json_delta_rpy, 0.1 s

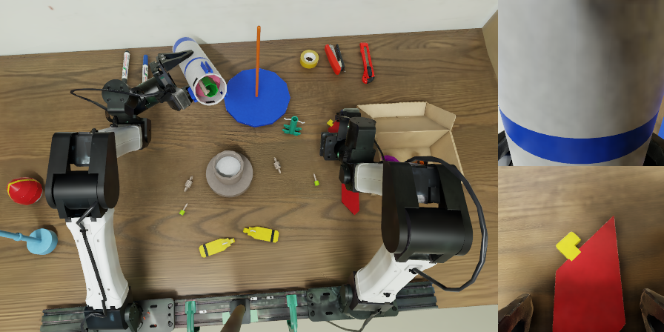R 422 -289 15, 71 -3 -70, -4 -100 0, 68. L 538 71 195, 40 -90 14, -41 -32 -85, 69. Camera 54 -25 835, 34 -2 -94, -7 -100 0

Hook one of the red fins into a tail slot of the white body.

{"right": {"position": {"x": -0.1, "y": 0.7, "z": 0.1}, "grip": 0.71}, "left": {"grip": 0.29}}
